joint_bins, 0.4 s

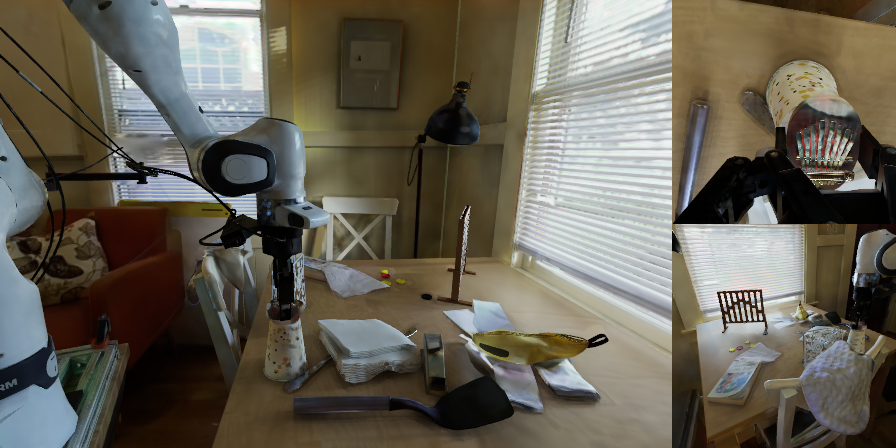R joints -4 -7 12 -155 3 148 17, 397 55 128, -1 -1 -100, 17 99 -1, 52. Camera 250 -526 424, 39 89 -21, 92 -40 1

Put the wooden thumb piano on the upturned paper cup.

128 128 128 127 129 128 127 36
